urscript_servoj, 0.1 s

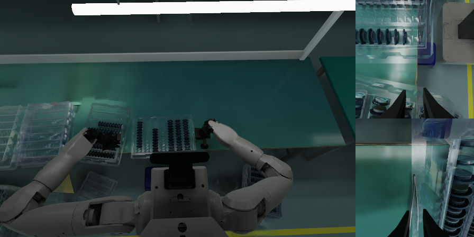R joints -31 -51 56 104 46 46 62, 474 -147 54, 0 28 -96, -4 96 28, 15. L joints -8 80 -16 -110 20 11 60, 402 358 146, 1 -53 -85, -100 -4 1, 20. Camera -17 19 1361, 44 -2 -90, -2 -100 2
servoj([-0.5331, -0.8817, 0.9856, 1.8215, 0.7960, 0.7943, 1.0863]) # right
rq_move(211) # right
servoj([-0.1427, 1.3960, -0.2821, -1.9244, 0.3509, 0.1844, 1.0530]) # left
rq_move(199) # left

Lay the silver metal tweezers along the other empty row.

servoj([-0.5227, -0.8726, 0.9903, 1.8164, 0.8267, 0.7800, 1.0775]) # right
rq_move(212) # right
rq_move(194) # left
